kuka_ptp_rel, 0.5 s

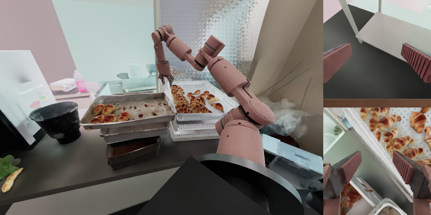R joints 29 50 8 -29 56 111 72, 583 -625 320, 17 -46 -87, -98 -20 -8, 56. L joints -80 -97 93 -99 19 43 -26, 571 466 -172, 73 3 -68, 3 -100 -1, 81. Torso joints 81. Base. Head -44 29. Camera 37 -34 567, 63 -61 -49, -70 -72 0

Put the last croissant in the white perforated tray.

R: PTP_REL {A1 -1.05, A2 26.39, A3 14.17, A4 -4.40, A5 3.67, A6 9.87, A7 12.51}
R: GRIP(57.9)
SET_base({forward 0.0, left 0.0, turn_left 0.22})
